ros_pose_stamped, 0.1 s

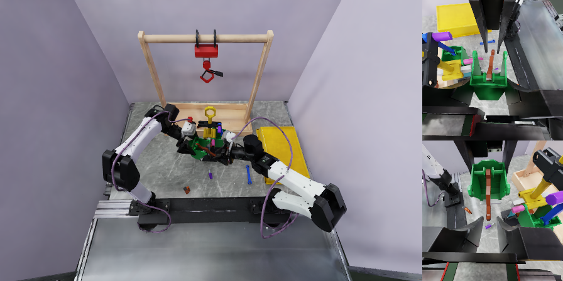R 198 -29 217, 28 92 -27, 95 -31 -8, 34. L 230 67 244, -26 -86 -43, -96 26 6, 70. Camera -184 0 968, 53 -1 -85, -1 -100 0
right_pose: {position: {x: 0.1983, y: -0.0286, z: 0.2165}, orientation: {x: -0.660, y: -0.447, z: -0.470, w: 0.379}}
right_gripper: {position: 0.0342}
left_pose: {position: {x: 0.2302, y: 0.0672, z: 0.2443}, orientation: {x: 0.525, y: -0.664, z: 0.303, w: 0.438}}
left_gripper: {position: 0.0699}

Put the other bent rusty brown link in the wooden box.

right_pose: {position: {x: 0.2007, y: -0.0203, z: 0.2222}, orientation: {x: -0.658, y: -0.440, z: -0.476, w: 0.383}}
right_gripper: {position: 0.0343}
left_pose: {position: {x: 0.2302, y: 0.0672, z: 0.2443}, orientation: {x: 0.525, y: -0.664, z: 0.304, w: 0.438}}
left_gripper: {position: 0.0283}
